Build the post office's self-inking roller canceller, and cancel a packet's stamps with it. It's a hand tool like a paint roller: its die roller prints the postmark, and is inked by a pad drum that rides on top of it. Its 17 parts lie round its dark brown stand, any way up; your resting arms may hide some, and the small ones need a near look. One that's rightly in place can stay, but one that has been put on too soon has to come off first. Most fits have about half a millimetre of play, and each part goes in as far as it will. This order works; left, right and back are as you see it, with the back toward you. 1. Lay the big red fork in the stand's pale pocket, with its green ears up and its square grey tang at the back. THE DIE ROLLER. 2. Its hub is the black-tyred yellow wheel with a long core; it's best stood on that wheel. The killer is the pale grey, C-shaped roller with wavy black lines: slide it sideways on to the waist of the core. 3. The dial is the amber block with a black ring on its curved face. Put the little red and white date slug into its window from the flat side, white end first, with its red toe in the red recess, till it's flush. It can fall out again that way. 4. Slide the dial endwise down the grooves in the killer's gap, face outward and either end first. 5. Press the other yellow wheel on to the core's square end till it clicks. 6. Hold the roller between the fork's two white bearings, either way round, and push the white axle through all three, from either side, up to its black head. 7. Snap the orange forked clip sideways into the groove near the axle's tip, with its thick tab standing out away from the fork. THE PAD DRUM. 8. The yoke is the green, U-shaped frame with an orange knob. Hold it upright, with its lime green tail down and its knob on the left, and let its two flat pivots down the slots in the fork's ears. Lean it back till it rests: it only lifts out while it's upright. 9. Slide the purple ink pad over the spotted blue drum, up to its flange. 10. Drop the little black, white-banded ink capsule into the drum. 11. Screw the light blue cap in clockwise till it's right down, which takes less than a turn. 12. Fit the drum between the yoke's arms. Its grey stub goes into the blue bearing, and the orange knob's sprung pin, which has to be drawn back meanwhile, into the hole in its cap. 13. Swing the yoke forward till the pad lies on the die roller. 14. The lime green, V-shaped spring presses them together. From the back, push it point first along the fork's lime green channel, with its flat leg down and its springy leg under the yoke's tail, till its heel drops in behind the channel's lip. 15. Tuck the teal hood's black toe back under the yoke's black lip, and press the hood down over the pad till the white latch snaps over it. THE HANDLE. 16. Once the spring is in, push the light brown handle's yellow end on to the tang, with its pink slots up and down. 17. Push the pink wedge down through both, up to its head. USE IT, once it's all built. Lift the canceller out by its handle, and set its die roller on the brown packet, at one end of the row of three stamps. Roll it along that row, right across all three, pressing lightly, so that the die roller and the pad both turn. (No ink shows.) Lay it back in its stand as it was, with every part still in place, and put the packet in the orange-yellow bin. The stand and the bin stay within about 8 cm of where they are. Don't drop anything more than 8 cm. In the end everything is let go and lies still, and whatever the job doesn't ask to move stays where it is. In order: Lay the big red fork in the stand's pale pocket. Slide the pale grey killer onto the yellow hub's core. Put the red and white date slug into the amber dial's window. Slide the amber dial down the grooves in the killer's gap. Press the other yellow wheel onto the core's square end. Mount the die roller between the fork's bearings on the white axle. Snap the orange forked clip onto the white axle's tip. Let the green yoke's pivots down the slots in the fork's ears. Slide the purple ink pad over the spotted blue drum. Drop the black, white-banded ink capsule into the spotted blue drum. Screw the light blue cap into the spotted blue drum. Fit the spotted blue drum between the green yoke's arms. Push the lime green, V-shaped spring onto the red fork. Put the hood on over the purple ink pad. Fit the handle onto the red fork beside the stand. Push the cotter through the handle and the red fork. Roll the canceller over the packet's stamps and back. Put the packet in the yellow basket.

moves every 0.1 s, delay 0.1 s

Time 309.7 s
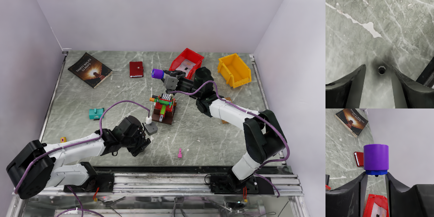C559 R505679399412507547524421557032 L484733340554578532551501414043

L494512492497499503500
L495508495
L498504498
L499502499
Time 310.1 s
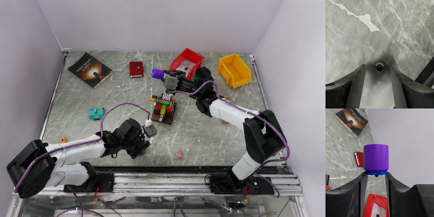C559 R505679399412507547524421557032 L483736338551580531552500415043

hold
L500500500500500500460
L500499500500500500460
L501499500500500500469
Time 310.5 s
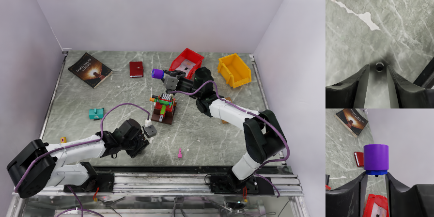C559 R505679399412507547524421557032 L483736338551580531552500415011

L500499500500500500489
L500499500500500500489
L500499500500500500489
hold
L500489500
L500479500
L498465498498498499490
L498452497497496496490
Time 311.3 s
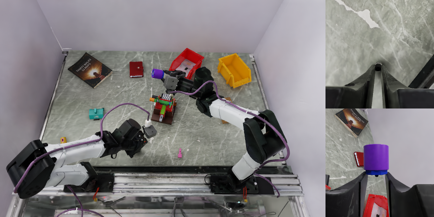C559 R505679399412507547524421557032 L482734337550581530552499415012

L500444498496494493490
L500445496493493492490
L501448493490493492490
L500463493491494494490
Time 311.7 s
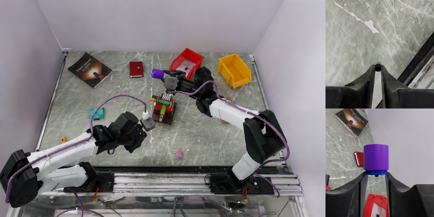C559 R505679399412507547524421557032 L484718338554578532557494418012

R500496495497500502490 L501462493491494493490
R501491490494499504490 L502458494491494492490
R501487485491498506490 L505449496491493489490
R502486484492498506490 L506453498493494489490
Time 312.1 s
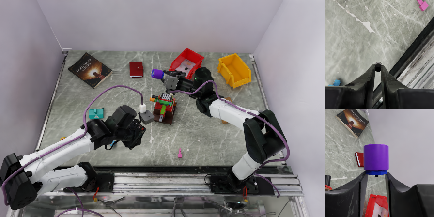C559 R504679399412507547526424559032 L485708337556577531561486422012

R502486479491497507490 L506454497493494489490
R502491476488497508490 L504455496491494489490
R501498472485496509490 L506447498491493488490
R502504474486496507490 L506454499493494489490
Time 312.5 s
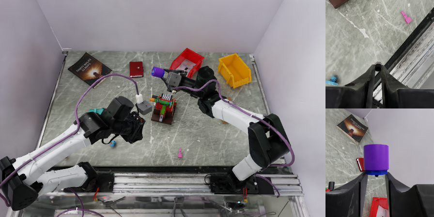C559 R505673395411502546531430564032 L487695338562572531565476428012

R502507474486495507490 L507456500492494490490
R502506474486495508490 L506459500490493490490
R502506471485495509490 L506453503489492489490
R502504474488495508490 L505458503491493490490
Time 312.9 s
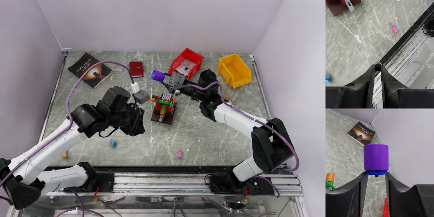C559 R505674389410501544534441573032 L489683339566569532567466435012

R501502473488495509490 L506458506491493489490
R502503472487495509490 L507459509489491489490
R502506469485495510490 L508455514488490488490
R502506466484494511490 L509457523488487488490
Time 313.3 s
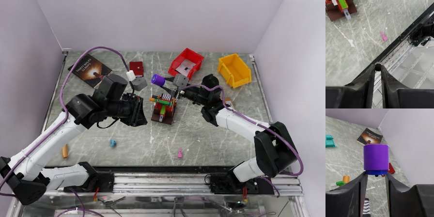C559 R505674383409498541537452580032 L492672343568565533570455444012

R502506466483494512490 L509462528488486488490
R502506468484495511490 L508471528488487490490
R502507468483495512490 L506484532488488492490
R503507469484495512490 L505493533489489493490
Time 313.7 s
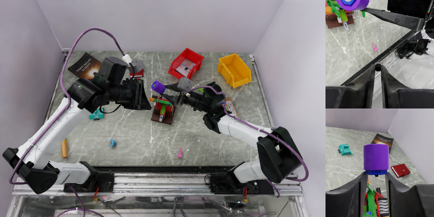C559 R504675375408493538538468587032 L495664353568563537573445460012

R503508470484495511490 L503498532491489494490
R503505479489497508490 L503496522494493494490
R503506479489497508490 L503495516498496494490
R503508479489497508490 L502494514501498493490
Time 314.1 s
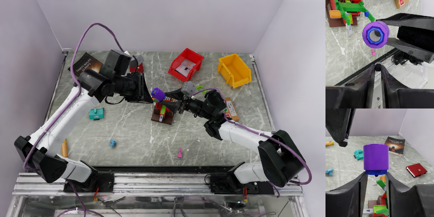C559 R504676368407489535536481591032 L496669360564567536576441474012

R504512478488498508490 L501497514502498493490
R504512481489498507490 L501502513501499494490
R505509486491500506490 L502506508500500496490
R505508490493500506490 L504504504500501496490
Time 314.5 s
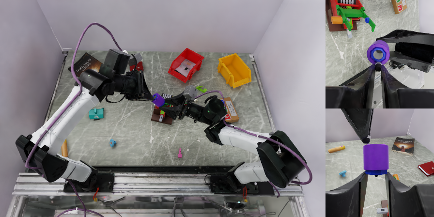C559 R504679363406486532534493594032 L496670363565565538575439476012

R505509492494501504490 L505503502501501496490
R504511492495501504490 L505503501501501496490
R504513493495501503490 L505503500501501497490
R503511494496500503490 L504501499501502497490
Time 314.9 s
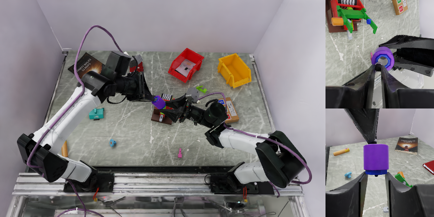C559 R505681360407484533534498594032 L497672364566565539575438477012

R502509496497501502490 L503498499502502497490
R502507497 L503497498502502497490
R502507497 L503496498501502497490
R502506497 L502495497501502497490
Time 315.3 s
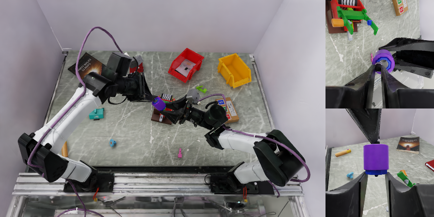C559 R505682360407483534534500594032 L497673365566564539575438477012

R502506497 L502495497501502497490
R502506497 L502495497501502498490
R502506498 L502495497501502498490
R502505499 L501495497
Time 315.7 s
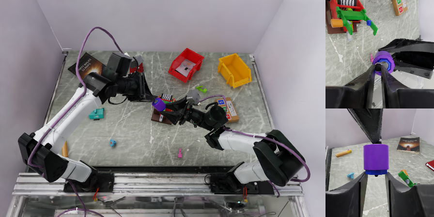C559 R505682359407482533534500594032 L497673364567564538574437477012

R502505501 L501495497
R501505502 L500496498
R501504501 L500497499
R501503501
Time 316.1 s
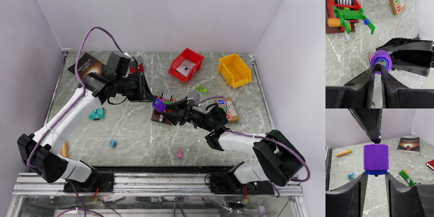C559 R505682359408482534534500594032 L498672364568563538573436475012

R501503501
R500503501
R500503501
R500502501
R500502501
hold
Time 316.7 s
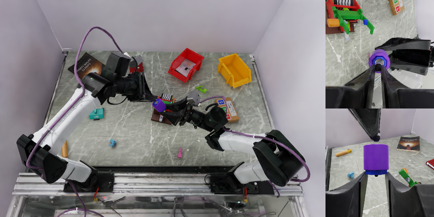C559 R505683359408483534534501594032 L498672364568562538573436475012

hold
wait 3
L501503500
L503506499
L504506499
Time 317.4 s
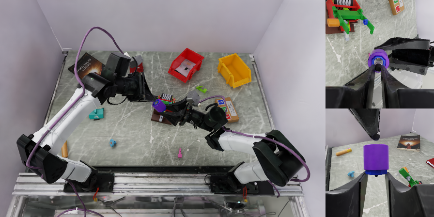C559 R505683359407483534534501594032 L498672363568563538573436475012

L505506499
L504504500
L503503501
L501501502
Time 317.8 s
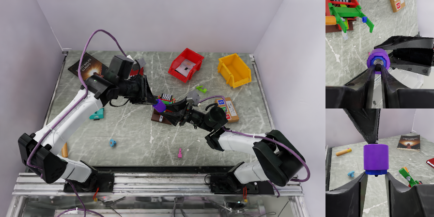C559 R505684359407484534535502594032 L499675363569563537572436474011

R500498500
R500497500
R500497499
R500497499
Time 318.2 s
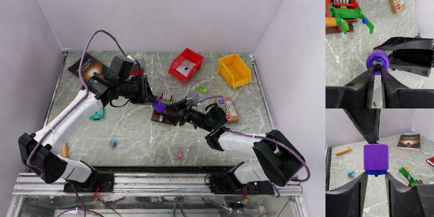C559 R505684359407484535535502594032 L500675363568563537572436474011

R500497499
R500497500
R500497500
R500497499
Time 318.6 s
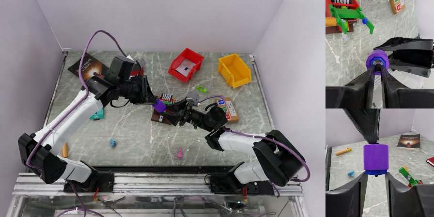C559 R505684359408484535535502594032 L500675363568563538573436475011

R500498499
R500498499
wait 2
L500501500500500500514
L500501500500500500507
L500502500500500500506
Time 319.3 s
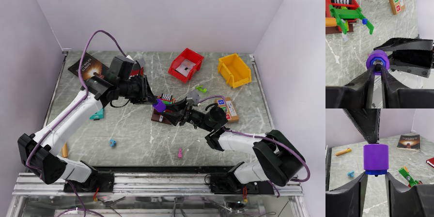C559 R505683359408484534535501594032 L499674363568563539573436475021

hold
hold
hold
hold
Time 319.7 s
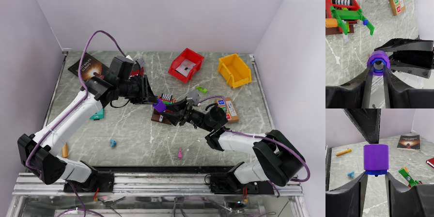C559 R505683359408483535535501594032 L500674363568562539573436475018

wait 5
L493494497
L487487495
L480481491496502503500
L476475487495505505500
L472480486496512507500
R500504501 L471494487498518509500
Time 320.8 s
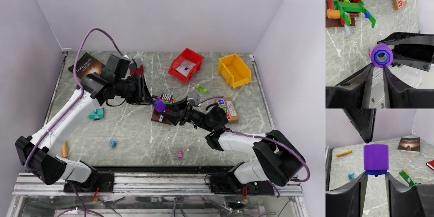C559 R505682359408482533534500594032 L495669360568565535573437475018

R500504501 L468514486498524511540
R500504502 L467523485499528510540
R500504502 L466520485504530506536
R500504502 L466516486508531502508
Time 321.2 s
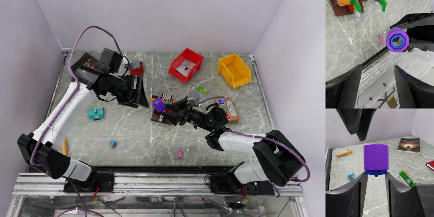C559 R505682359407482533534500594032 L485676357566573519573443462059

R500504501 L465517487512531499505
R500503501 L464522486513531498500
R500502501 L463523486516529496500
L463519486520527494500
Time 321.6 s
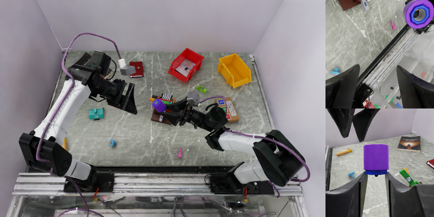C559 R505683359407483534534501594032 L474683356569572508561448440064

L464517486524525493500
L465514486527523493500
L466514486529520494500
L467516486530517496500
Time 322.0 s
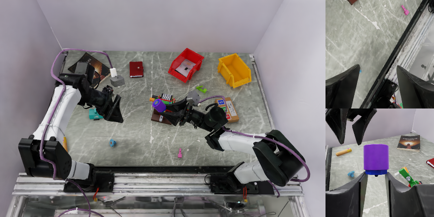C559 R505683359407483534534501594032 L462692353573567509547460421064

L478510489523513497500
L481512490522511499500
L481516491521510500500
L481519490519507501500
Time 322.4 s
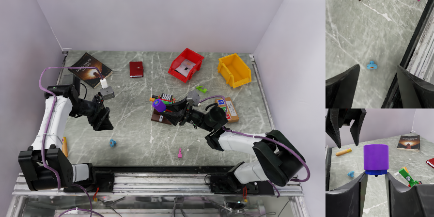C559 R505683359408483534535501594032 L454699350574565515539477411064

L480523491518505503500
L483525492517506504500
L483531491516505505500
L486523495512504504500
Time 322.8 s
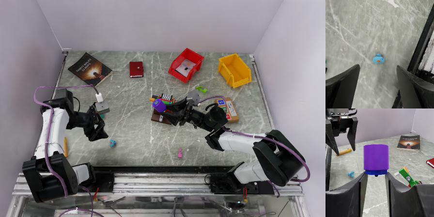C559 R505683359408483534535501594032 L448709346573565522537490408064

L490523495509504504500
L492522496507504504500
L493526493504503504500
L493518495502502504500
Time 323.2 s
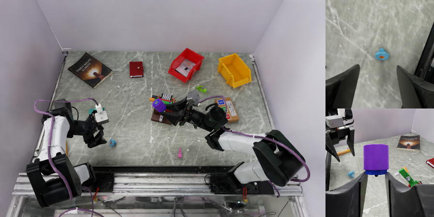C559 R505683359408483534535501594032 L446717344572565524534498406064

L494513497502501504500
L494511497501501503500
L496514494
L496511494
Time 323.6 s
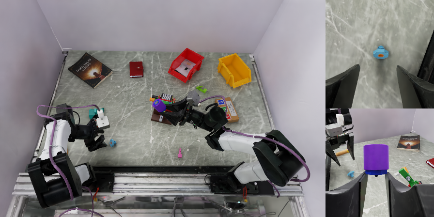C559 R505683359408483534535501594032 L446722343571566524532500405064

L497509497
L498507499
L500508499
L501508499
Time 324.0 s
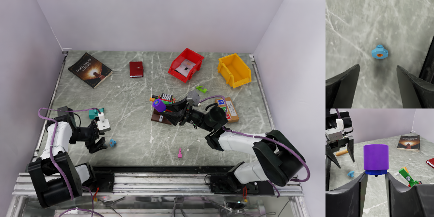C559 R505683359408483534535501594032 L446725343571566525532502405064

L502508499497499501500
L502505499497499501500
L501503498496499500500
L499501497496499500500
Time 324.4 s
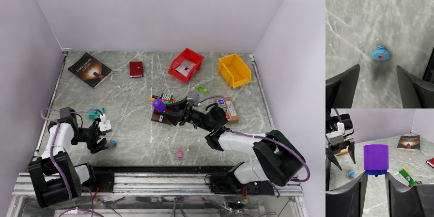C559 R505683359408483534535501594032 L446727344570567525531503405064

L499501496496499500500
L499501496496499500500
L499501495496499500500
L499500496496499500500
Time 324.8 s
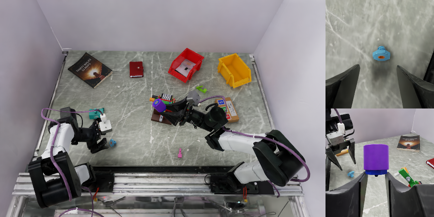C559 R505683359408483534535501594032 L446727344570567525532503405064

L500500496496499500500
L500499496497499499500
L500499498
L500498499
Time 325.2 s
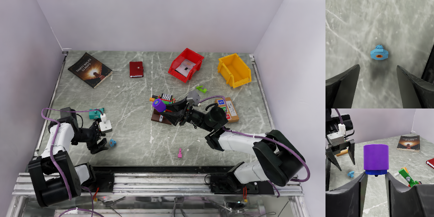C559 R505683359408483534535501594032 L446727343570567524532500405064

L500498501
L500498502
L499498503
L499498503
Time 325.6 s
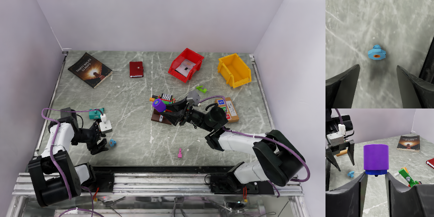C559 R505683359408483534535501594032 L447727342570568523532499405064

L503504504
L505509505
L505510505
L507513503
L508514502
L508515501
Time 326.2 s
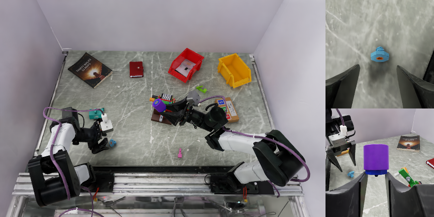C559 R505683359408483534535501594032 L448729343570567524533499405064

L506513501
L505512502
L506512501
L507514501
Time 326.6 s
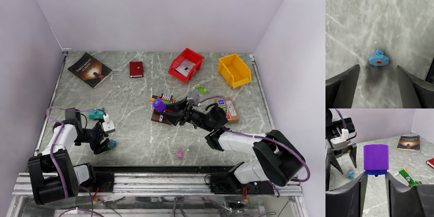C559 R505683359408483534535501594032 L449731344570567524533499406064

L506513500
L504510500
L502507500
L502506499
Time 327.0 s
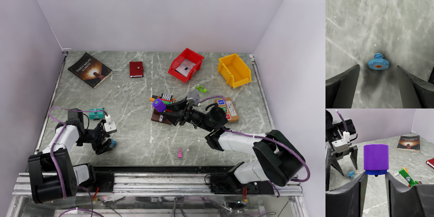C559 R505683359408483534535501594032 L450733344570567524533499406064

L502507498
L502507498
L501505498
L500503499
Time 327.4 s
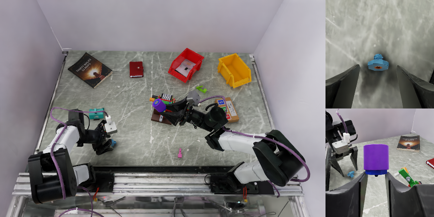C559 R505683359408483534535501594032 L450734344570567524533499405064

hold
hold
L500501499500500500460
L500500499500500500460
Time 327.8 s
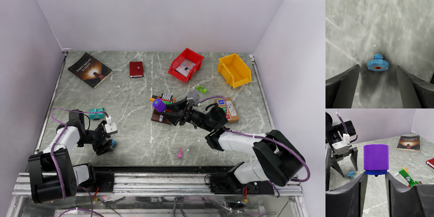C559 R505683359408483534535501594032 L450734344570567524533499406054

L500500499500500500460
L500500500500500500468
L500500500500500500468
L500500500500500500468
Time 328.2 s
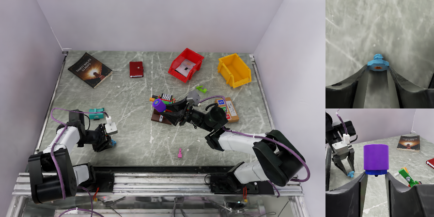C559 R505683359408483534535501594032 L450734344570567524533499406032

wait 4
R500500500505498496490 L500490500
R500500500511498491490 L500480500
R499500499515496487490 L503465501496498499490
R499498499518496485490 L505451505493495498490
R499494500515496489490 L504459507494495498490
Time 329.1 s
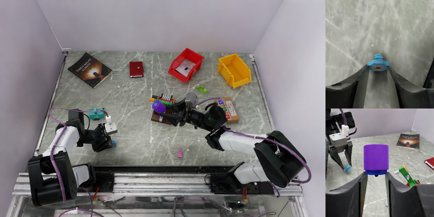C559 R505684359406488531532490594032 L451729344570567523533498406032

R499497499515496488490 L507460504487492497490
R500500499515496487490 L511462500480489496490
R500500499517496485490 L514455504476487495490
R500496499519495485490 L515454507475485494490
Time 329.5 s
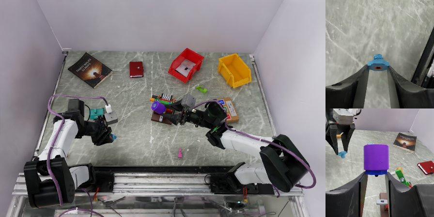C559 R505685359404495528528474592032 L454717346570568519539485409032

R500496499515496488490 L514458505473483494490
R500499499510497492490 L515461503471483494490
R500501498505498495490 L516461503471483494490
R500499498502498497490 L516461503472483494490
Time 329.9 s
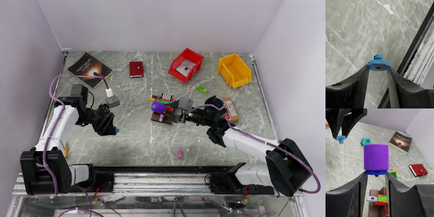C559 R505684359403501526523461589032 L458707348571569511550462422032

R499497498502498498490 L516462504472483494490
R499495498 L517462503472483494490
R499493498 L519462504472483494490
R499492498 L520462504473484493490
